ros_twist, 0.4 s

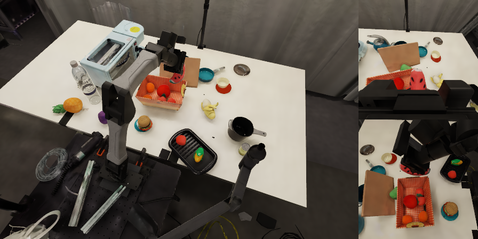R 511 -91 251, 67 -18 -72, -11 -98 14, 38. Camera -144 -339 918, 51 19 -84, 34 -94 0

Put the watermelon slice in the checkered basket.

twist: {linear: {x: 0.010, y: 0.057, z: -0.099}, angular: {x: -0.05, y: 0.15, z: 0.14}}
gripper: {position: 0.032}
